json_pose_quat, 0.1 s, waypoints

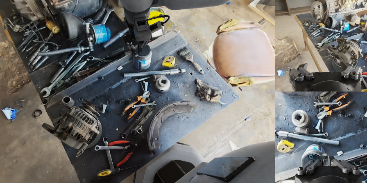R 546 -95 153, 2 1 -100, 30 95 1, 15. L 296 451 276, 77 -31 -56, -38 -93 0, 90. Camera 211 124 766, 30 -20 -93, -55 -83 1
{"right": {"position": [0.546, -0.095, 0.153], "rotation": [0.007, 0.151, 0.989, 0.004], "gripper": 0.015}, "left": {"position": [0.296, 0.451, 0.276], "rotation": [0.090, 0.866, -0.170, 0.461], "gripper": 0.090}}

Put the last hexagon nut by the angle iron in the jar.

{"right": {"position": [0.566, -0.142, 0.151], "rotation": [-0.002, 0.172, 0.985, 0.003], "gripper": 0.000}}
